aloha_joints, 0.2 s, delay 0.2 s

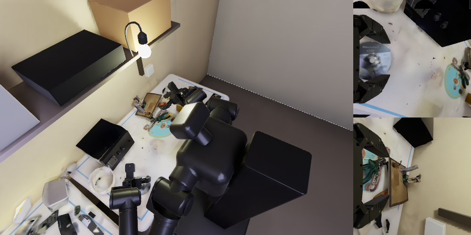R joints 5 -13 -20 -140 11 75 49, 476 -329 147, 77 24 -59, 28 -96 -3, 108. L joints 11 60 -9 -144 36 70 -19, 297 170 28, 26 -40 -88, -84 -55 1, 92. Camera -88 354 1123, 32 -51 -80, -85 -52 0
[0.196, 1.044, -0.151, -2.518, 0.628, 1.213, -0.339, 0.86, 0.081, -0.232, -0.349, -2.440, 0.198, 1.309, 0.851, 1.00]

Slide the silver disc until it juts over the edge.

[0.154, 0.971, -0.188, -2.502, 0.628, 1.270, -0.290, 0.86, 0.081, -0.232, -0.349, -2.440, 0.198, 1.309, 0.851, 1.00]
